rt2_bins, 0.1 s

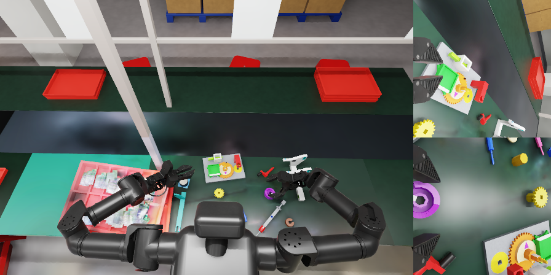R 368 -301 60, 3 53 -85, 100 -1 3, 79. L 421 137 174, 55 -65 -53, -77 -64 0, 19. Camera -89 12 1319, 53 3 -85, 3 -100 -2

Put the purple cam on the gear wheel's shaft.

0 128 126 127 126 129 129 66 128 128 128 128 128 128 209
